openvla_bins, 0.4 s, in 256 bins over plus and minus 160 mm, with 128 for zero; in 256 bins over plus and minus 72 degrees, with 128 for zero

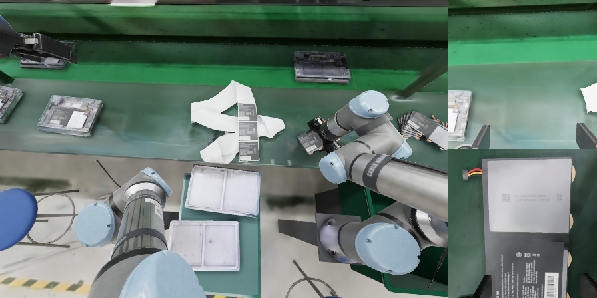R 383 -32 774, 0 28 96, 45 86 -25, 88. L -391 -214 434, 6 -15 99, 100 8 -5, 87. Camera 753, -4 -34 -94

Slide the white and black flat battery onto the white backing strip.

128 129 130 128 128 128 255 128 128 128 128 128 128 254
